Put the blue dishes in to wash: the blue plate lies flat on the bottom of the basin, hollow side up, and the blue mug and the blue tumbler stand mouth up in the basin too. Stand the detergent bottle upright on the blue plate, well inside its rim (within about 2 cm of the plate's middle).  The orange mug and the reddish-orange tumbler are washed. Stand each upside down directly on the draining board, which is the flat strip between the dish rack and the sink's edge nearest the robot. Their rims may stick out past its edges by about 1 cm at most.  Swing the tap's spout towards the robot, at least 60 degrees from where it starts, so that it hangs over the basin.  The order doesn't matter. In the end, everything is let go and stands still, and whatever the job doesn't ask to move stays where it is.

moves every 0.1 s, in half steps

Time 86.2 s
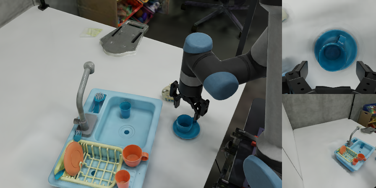C547 R538700417500600500575501434073

R500548496500468500500
R500550496498466500500
R500546496498470498500
R502544494498476498500
R502542496498484500500
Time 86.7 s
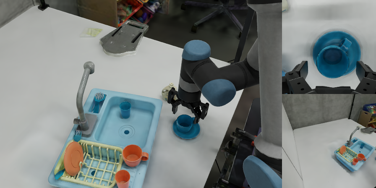C547 R538706417500600500584500446073

R502538496500492500500
R502536498
R502532498
R502530496
R502524496
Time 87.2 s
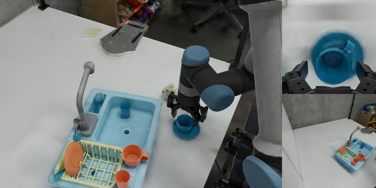C547 R538711417500600501586501449073

R502520496
R502516496
R502512496
R502508498498500500460
R502506498498500500460
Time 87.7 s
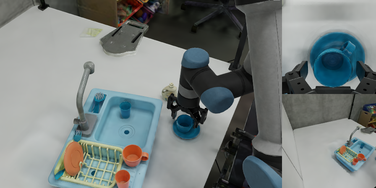C547 R538712417500600501586501449073

R502504498498500500460
R502502498
R502500498498500500460
R500496498500500500460
R500484498500500498460
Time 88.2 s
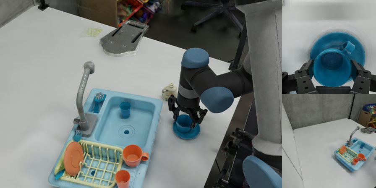C547 R538713417500600500586500449054

R500472498500500498460
R500460498
R500458498
R500460500
R500462500
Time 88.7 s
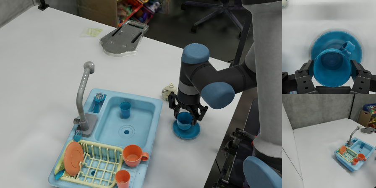C547 R538708416500600500586500449054

R500472500
R500480500
R500486498
R500492498
R500494498
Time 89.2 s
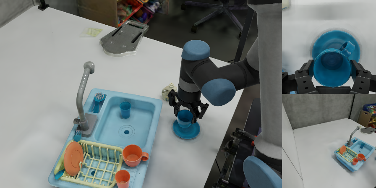C547 R538706416500600500586500449054

R500496500
hold
hold
R494492502500494500490
R478472511500478500490
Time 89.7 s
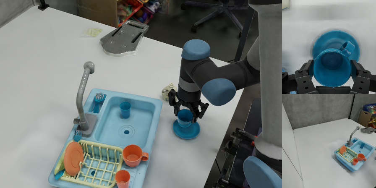C547 R538705416500600500586500449054

R453440519500456500490
R425400526500430502490
R401358527500408502490
R384322517500392502490
R380296503500386500490
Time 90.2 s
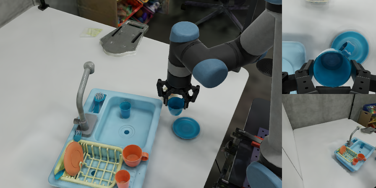C547 R527689419500600500599500483054

R388288487500388500490
R405302477500400500490
R429340474500422500490
R453390479500448500490
R474434487500470500490
